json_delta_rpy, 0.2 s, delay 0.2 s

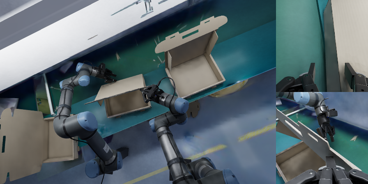R 535 -42 338, 38 80 -47, 90 -44 -1, 0. L 702 237 83, -6 -71 -70, -91 -24 33, 50. Camera 306 -204 1323, 21 18 -96, 5 -98 -18

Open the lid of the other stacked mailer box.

{"right": {"position": {"x": -0.6, "y": 0.1, "z": -0.4}}, "left": {"position": {"x": 0.3, "y": -0.1, "z": 1.2}, "grip": 0.57}}
